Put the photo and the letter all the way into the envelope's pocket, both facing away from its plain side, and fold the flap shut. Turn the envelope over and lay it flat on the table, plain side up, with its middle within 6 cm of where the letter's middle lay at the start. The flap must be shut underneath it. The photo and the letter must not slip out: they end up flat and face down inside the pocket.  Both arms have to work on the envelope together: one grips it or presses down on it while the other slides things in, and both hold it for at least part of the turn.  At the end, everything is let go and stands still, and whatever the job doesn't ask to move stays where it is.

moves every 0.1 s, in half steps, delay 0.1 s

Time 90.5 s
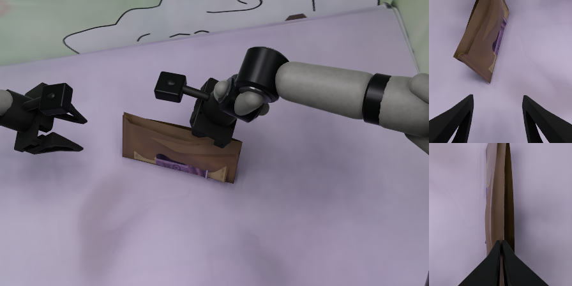C568 R493747354460592497523513596002e574662318 L447740351573568494495496400048e423667275

R504494503516482499500 L532506524
R502496498508488499500 L518502515
R500498498506490499500 L510502512
R498498498508490501500 L508502512
R499500496508490501500 L510502514
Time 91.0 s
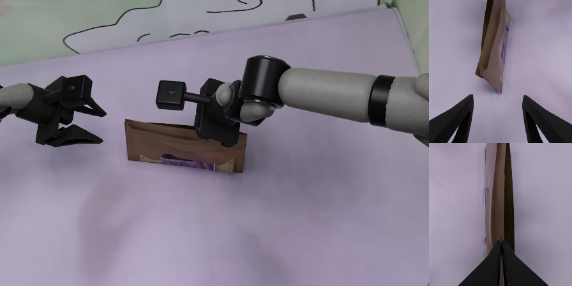C568 R494746355462593501512503599002e576659317 L454742355575566495496496400048e425669278

R500500498506492501500 L508502512
R500500498506492501500 L504500511
R499498496504492501500 L500498510
R499498496504492499500 L500498510
R496498497504494501500 L500500510
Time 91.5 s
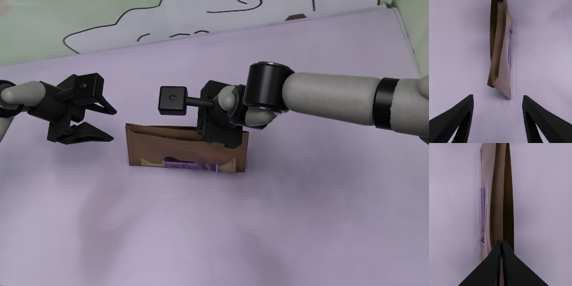C568 R495746355462592503506499600002e577658317 L458743356575566494495496400048e426670279

R496498497504494501500 L500500510
R496498497504494501500 L495498507
R497500495 L491494507
R495500495 L489494506
R496498497 L489494506
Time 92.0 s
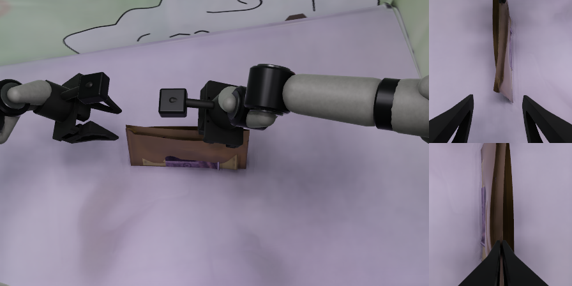C568 R495746355462592504503497600002e577657316 L460744357575566494495496400048e427671280

R496500497 L489494506
L491494505
L493494503
L496496501
hold
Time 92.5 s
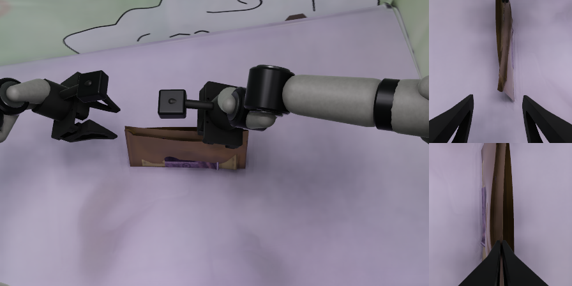C568 R495746355462592505503496600002e577657316 L459744358575566495496496400048e427671280

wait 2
R500498500 L511508498
R500496500 L523518496
R500494500 L532524491
R502494500 L530524491
R502496500 L526520492
